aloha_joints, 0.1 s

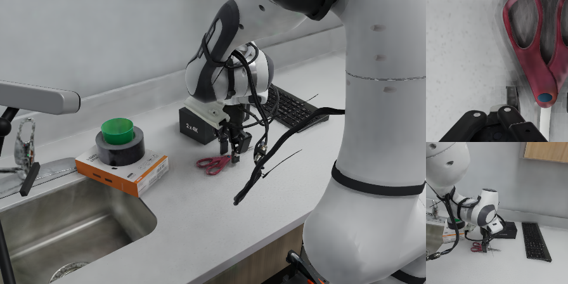R joints -6 14 -11 -132 4 145 72, 506 -152 19, -1 1 -100, 100 -2 -1, 41. Camera -166 416 645, 66 -50 -56, -61 -80 0
[-0.101, 0.239, -0.188, -2.300, 0.069, 2.533, 1.253, 0.50]

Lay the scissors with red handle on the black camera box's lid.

[-0.105, 0.253, -0.184, -2.302, 0.081, 2.550, 1.243, 0.50]
